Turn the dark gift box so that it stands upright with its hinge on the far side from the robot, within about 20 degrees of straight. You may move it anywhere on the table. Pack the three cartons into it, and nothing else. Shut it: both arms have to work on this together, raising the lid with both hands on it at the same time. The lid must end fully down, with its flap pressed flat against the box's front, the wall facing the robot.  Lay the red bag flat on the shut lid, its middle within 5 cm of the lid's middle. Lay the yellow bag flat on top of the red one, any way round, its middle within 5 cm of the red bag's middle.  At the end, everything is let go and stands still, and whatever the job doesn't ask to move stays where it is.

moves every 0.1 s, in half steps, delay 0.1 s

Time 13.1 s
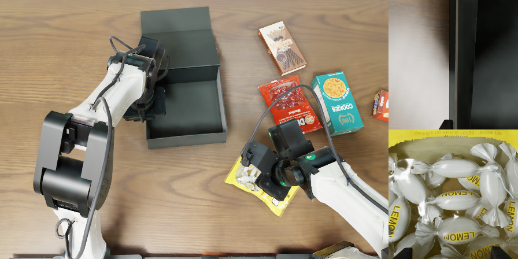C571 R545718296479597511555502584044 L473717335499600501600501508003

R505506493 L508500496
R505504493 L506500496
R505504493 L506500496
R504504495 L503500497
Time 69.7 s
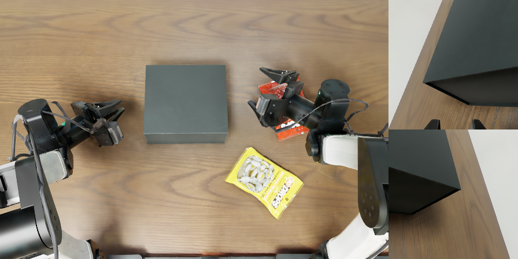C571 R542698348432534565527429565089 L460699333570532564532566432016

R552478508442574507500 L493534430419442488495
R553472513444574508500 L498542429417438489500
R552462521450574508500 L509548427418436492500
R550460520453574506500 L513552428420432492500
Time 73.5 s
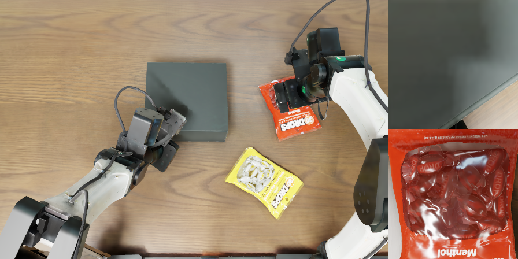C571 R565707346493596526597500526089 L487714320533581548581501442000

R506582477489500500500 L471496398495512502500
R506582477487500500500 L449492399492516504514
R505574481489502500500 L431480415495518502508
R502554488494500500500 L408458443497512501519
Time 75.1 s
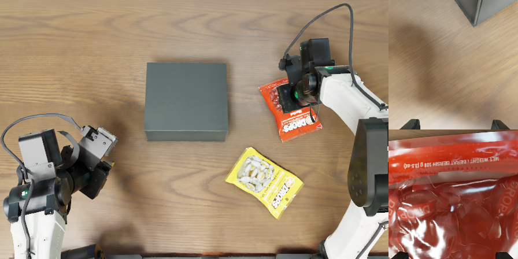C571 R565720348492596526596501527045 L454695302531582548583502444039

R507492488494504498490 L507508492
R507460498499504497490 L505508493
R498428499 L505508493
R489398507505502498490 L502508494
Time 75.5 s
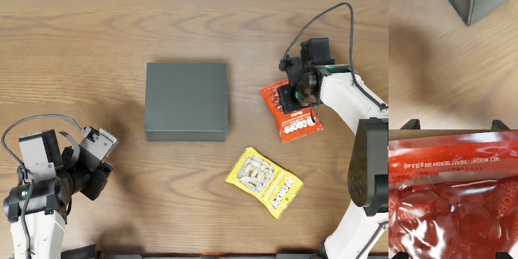C571 R565719344493598519596502527045 L455695302532582548582501443039

R486380521513502500490 L502508494
R483366530519502500490 L502508494
R484382528521502501490 L501508496
R487404525519502500490 L499504497
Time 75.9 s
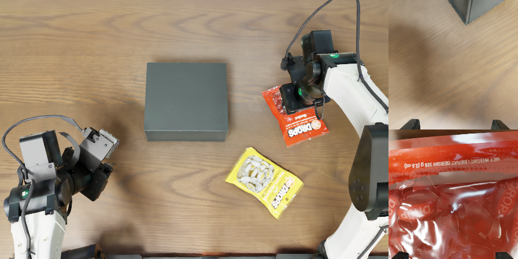C571 R564710342494599515596502527045 L455696301532582547582500443039

R490424522518504502490
R491434524519502500490
R491436526519502500490
R491436526519502500490
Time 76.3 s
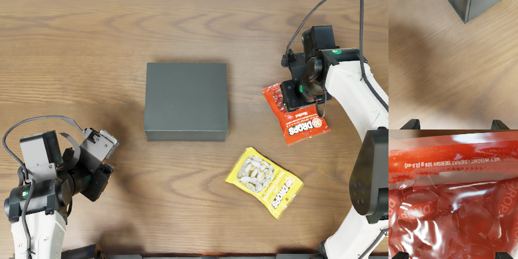C571 R564708342494599514596503526045 L455696301532582547582500443039

R492436527519502500490
R492436527519502500490
R494444521516502502490
R497464514510502502490
R499488504
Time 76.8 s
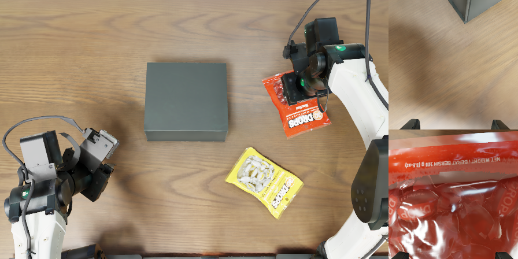C571 R563700345493597522597501526045 L455696301532582547582500443039

hold
R501506498
R501506498
R501506498
R501506498
R501504498
R501504498
R501504498
R500504500
R500504500
R493484502503504499490
R486464503503508499490
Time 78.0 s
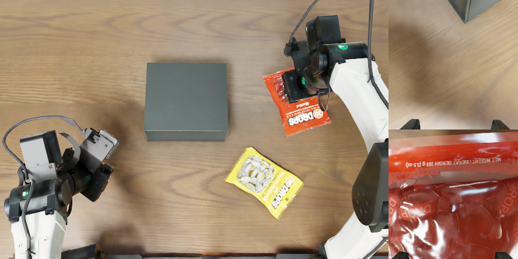C571 R563700345493597522597501525045 L455696301532582547582500443039

R468438506504514499490
R453416513508518501490
R421430514506522500490
R395452513504526501490
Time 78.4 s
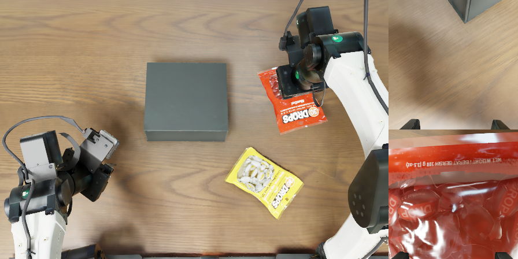C571 R555690345495598521598500520045 L455696301532582547582500443039

R371480511504528501490
R361506507500530500490
R358520504498532499490
R357516508502532501490
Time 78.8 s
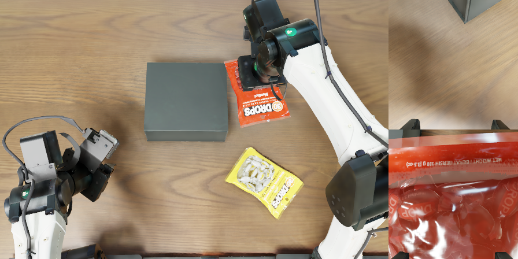C571 R530686345496597523599501513044 L455696301532582547582500443039

R362512510504530499490
R367512509504528499490
R390524509503522499490
R412536509503518499490
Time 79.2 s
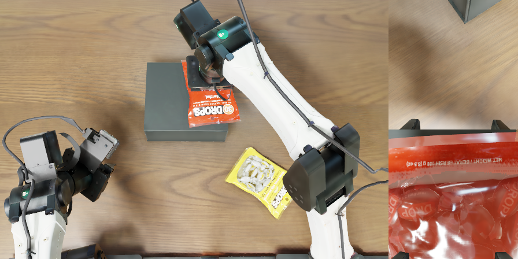C571 R505686345496597525600502505044 L455696301532582547582500443039

R453556506499514496490
R480570508496512492490
R497562509498510493490
R504554508498508493490
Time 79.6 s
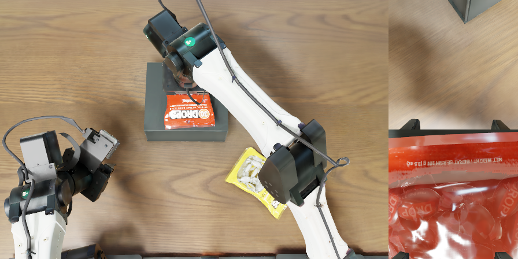C571 R498693345497597524600502500044 L455696301532582547582500443039

R508542503496504492490
R508534501496502492490
R506532500496502492490
R506530500496502492490
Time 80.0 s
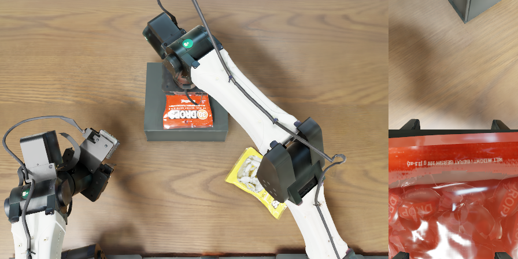C571 R498694346498597524600502499044 L455696301532582547582500443039

R506530500498502493490
R506528500498502495490
R506524500
R504518499
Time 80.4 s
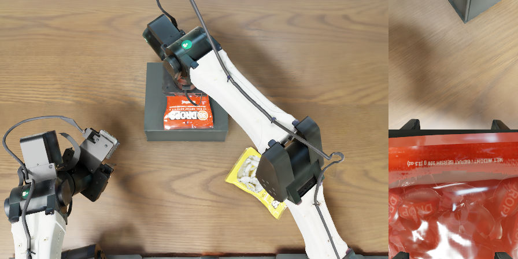C571 R498697345500597523600501499044 L455696301532582547582500443039

R502510501
R502504501
hold
hold
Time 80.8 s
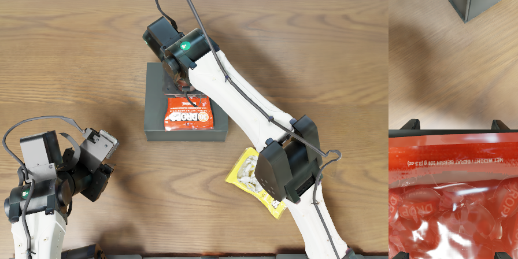C571 R499698346501597523600500499044 L455696301532582547582500443039

hold
hold
hold
R500498500500500500540
R500498500500500500540
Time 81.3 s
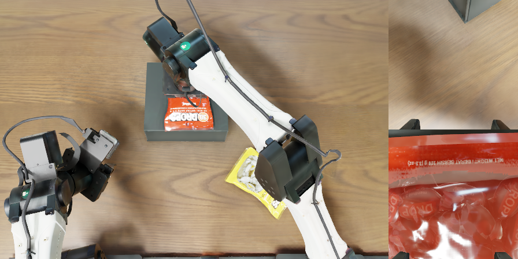C571 R499698345501597523600500499051 L455696301532582547582500443039

R500498500500500500537
R500498500500500500508
hold
hold
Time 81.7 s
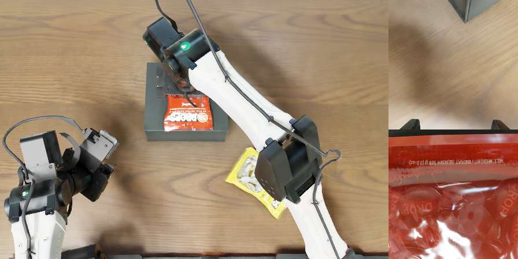C571 R499698345501597523600500499089 L455696301532582547582500443039

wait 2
R497480503
R494462506502500501500
R490434509508498503500
R493418508509496505500
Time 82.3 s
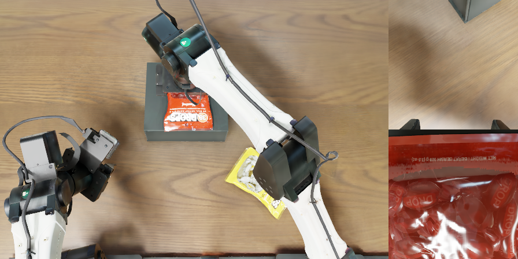C571 R499693346501597523600499499089 L455696301532582547582500443039

R503422491508488507500
R512432479509480510500
R538460454504468508500
R557464436504458508500
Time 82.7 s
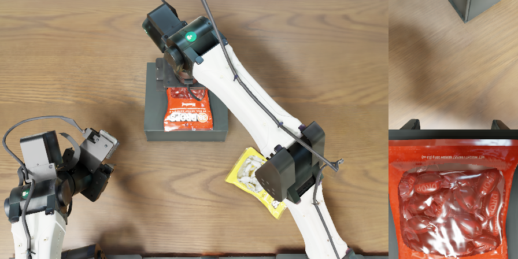C571 R501687343498597526600501504089 L455696301532582547582500443039

R575476410502446507500
R590494396501438504500
R597506384499432502500
R596512380499426502500
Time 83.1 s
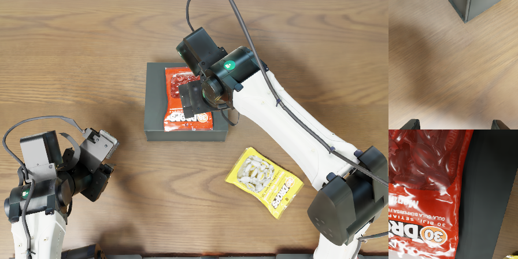C571 R516687328492596525596501528089 L455696301532582547582500443039

R596514380501424503500
R594516381502422505500
R591518382501426504500
R589522381499430504500
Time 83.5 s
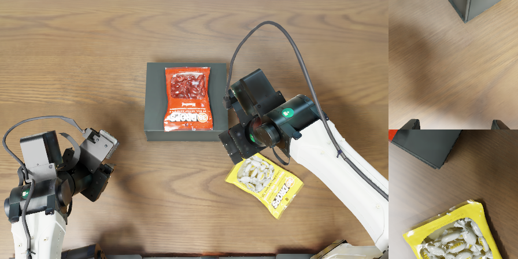C571 R536691308486597520582499557089 L455696301532582547582500443039

R577528398497440503500
R567536409497450503500
R537552443499462504500
R515564463501470504500
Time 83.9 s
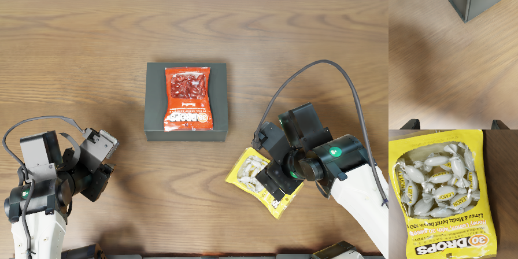C571 R550697294485598516568499573089 L455696301532582547582500443039

R493560483500478506500
R487550489495484507500
R486530493495490507500
R487518489494492506500
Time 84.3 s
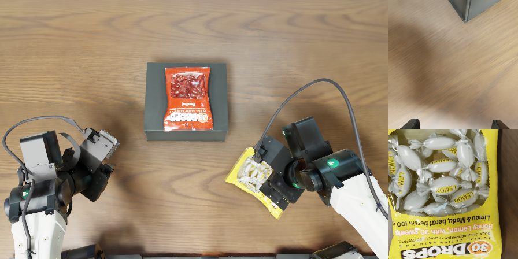C571 R550706294484598516563498578089 L455696301532582547582500443039

R490508488495494507500
R489504490497494508500
R491506490497494508500
R491506490497494508500
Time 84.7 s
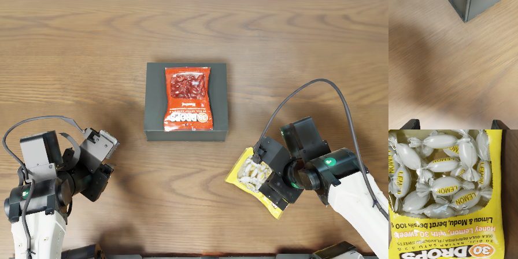C571 R550706294484598515563498578089 L455696301532582547582500443039

R490504492498496506500
R493500495
R496498499
hold
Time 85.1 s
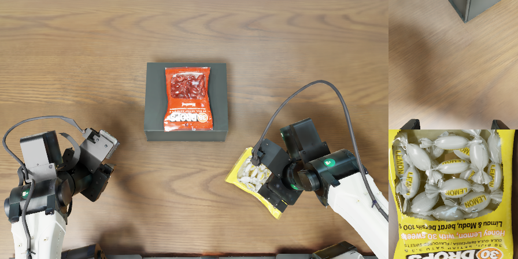C571 R549707293482597513561501579089 L455696301532582547582500443039

hold
hold
hold
R498514499500500500500
R496532499498498499500
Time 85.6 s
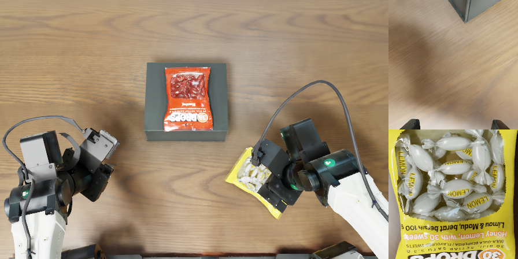C571 R549707293481597514561501579089 L455696301532582547582500443039

R494552498
R492568499494498498500
R492568497492498497500
R493564495492498497500
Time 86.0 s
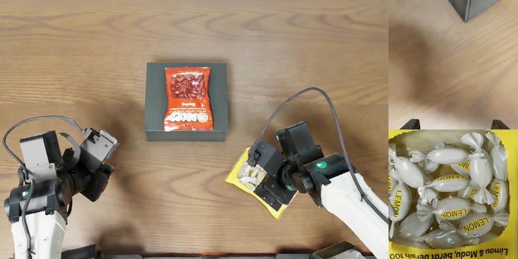C571 R547716295480597515560500580089 L455696301532582547582500443039

R492548499
R492536499496500499500
R497526497
R502524490493502495500
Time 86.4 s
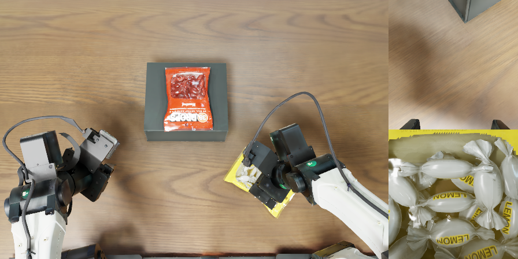C571 R545720297478596517559499581089 L455696301532582547582500443039

R505524485491502495500
R505522485491502495500
R505522485492502493460
R505522485492502493460
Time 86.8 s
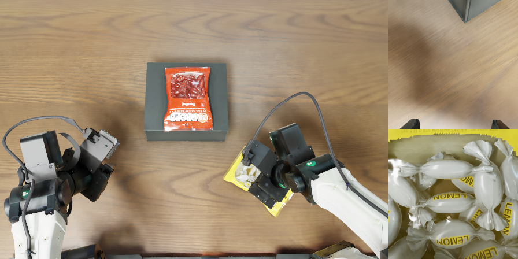C571 R544720297476596517559501581070 L455696301532582547582500443039

R514526486491504490460
R519528483490504488460
R519528483490504488460
R518528481490504488460
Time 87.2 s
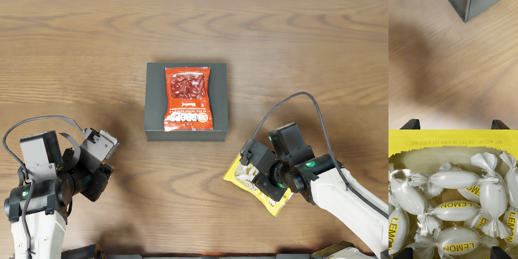C571 R543719298475595517558500581044 L455696301532582547582500443039

R518528481490504488460
R518528481490504488460
R513504492493504491490
R509480503498504493490
R507454505498504493490
R504430512502504494490
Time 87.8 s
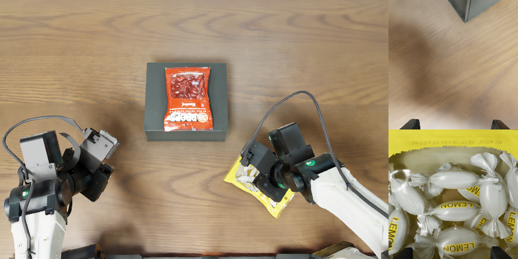C571 R545719294478597512559503581044 L455696301532582547582500443039

R497400526511504498490
R496386528513504500490
R499396521509504499490
R500412519507504498490
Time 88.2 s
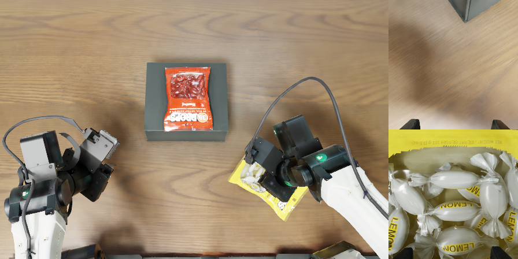C571 R545704294479597511559503581044 L455696301532582547582500443039

R501438515505504498490
R502456513505504498490
R502470513507504498490
R501476515507504498490
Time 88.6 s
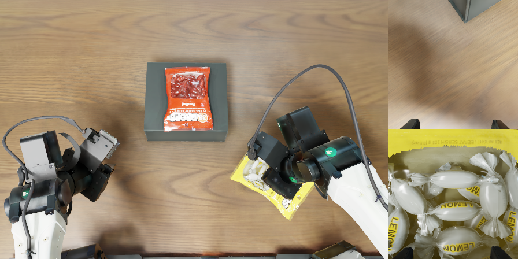C571 R546699294480597510559504581044 L455696301532582547582500443039

R500478517507504498490
R500478517507504498490
R500478517507504498490
R501480515507504498490
R502484513507502498490
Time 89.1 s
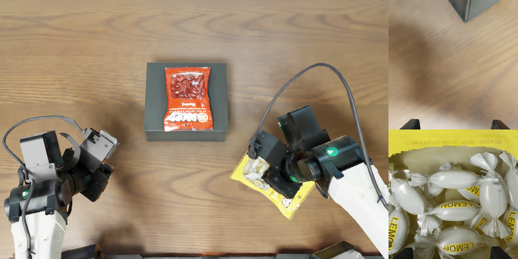C571 R545697295480597512559503580044 L455696301532582547582500443039

R502492507
R501494504
hold
hold
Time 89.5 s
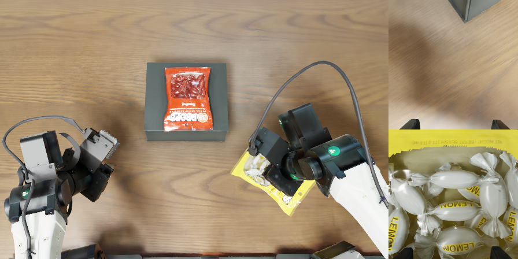C571 R546696296481597514560501580044 L455696301532582547582500443039

hold
hold
R493490502498498499490
R490480505496496499490
R479456518497492501490
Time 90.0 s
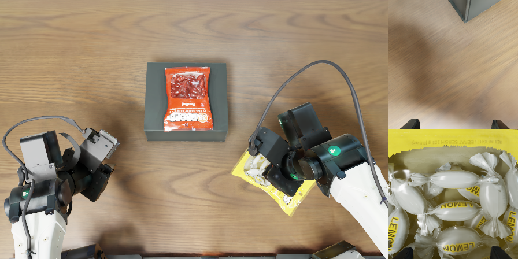C571 R545694296481597513559501581044 L455696301532582547582500443039

R472442526496488501490
R452438544499478502490
R435440557501470504490
R413466577502462505490
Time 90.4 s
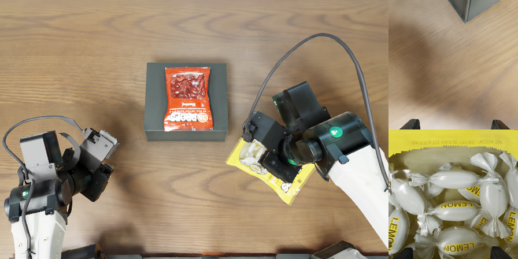C571 R539681303480597513554500584044 L455696301532582547582500443039

R400488589502456505490
R392508593501452504490
R390516592501450504490
R390518594501450504490
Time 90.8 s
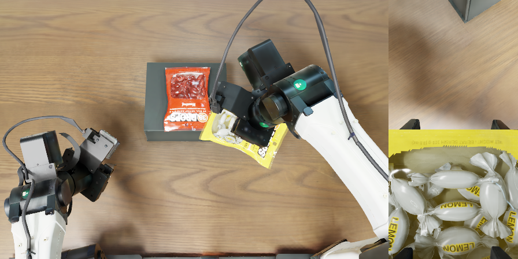C571 R523678320477596512535497594044 L455696301532582547582500443039

R390520592501450504490
R398524589501454504490
R404526583501456504490
R423540566496466501490
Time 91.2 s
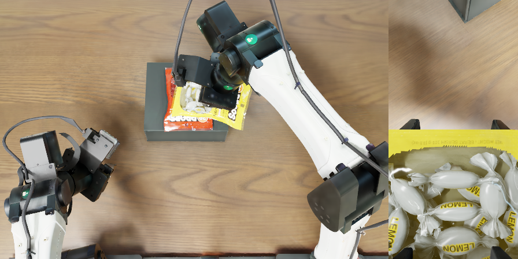C571 R507679336474596509514494599044 L455696301532582547582500443039

R438556554492472499490
R461570531488480498490
R476576515486486497490
R487562500486490497490
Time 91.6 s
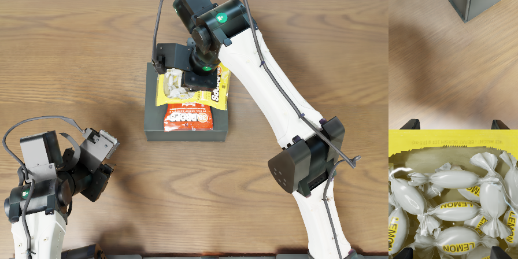C571 R500686344476597505505496600044 L455696301532582547582500443039

R491548497488492498490
R491536495489494500490
R491532495491494501490
R492530493491494501490
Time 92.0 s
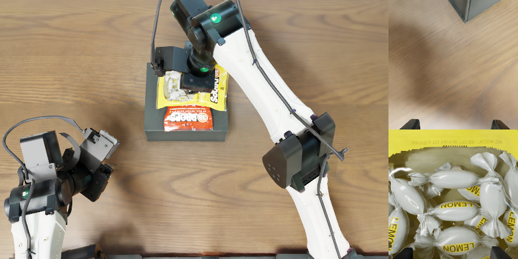C571 R500688344477597503504498600044 L455696301532582547582500443039

R492530493491494501490
R492530493491494501490
R492530493491494501490
R494526494493496502490
R495518496495498502490
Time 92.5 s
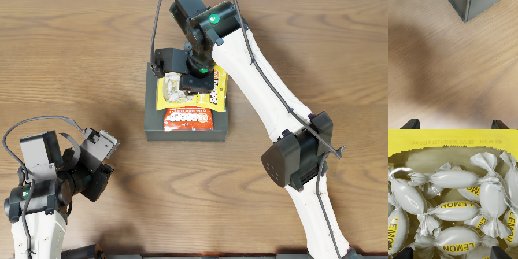C571 R499691344477597500503500600044 L455696301532582547582500443039

R497510497
R499508496
R501506498
R503504499
